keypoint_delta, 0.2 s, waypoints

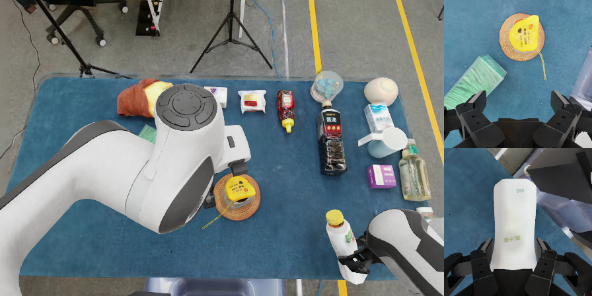R 346 745 -9, -31 95 -7, -70 -28 -66, 56. L -40 583 146, -1 100 -1, 26 -1 -97, 85. Camera 857, 1 93 36, 100 -1 0

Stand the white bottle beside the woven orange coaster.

R468491503433475500499497543 L496501497503500496501500505
